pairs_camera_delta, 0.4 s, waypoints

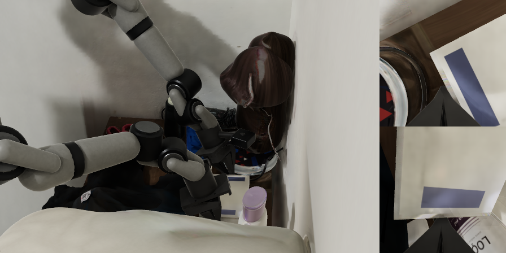R 60 199 1195, 36 82 45, 93 -35 -11, 0. L 96 117 1374, 43 87 26, -57 48 -67, 0. Camera 934, 0 -81 -59

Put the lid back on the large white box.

R: position x=+2 y=-3 z=+9 rotation rx=+0.3 ry=-1.8 rz=+1.8 | L: position x=-6 y=+15 z=+1 rotation rx=-1.2 ry=-1.0 rz=+3.4
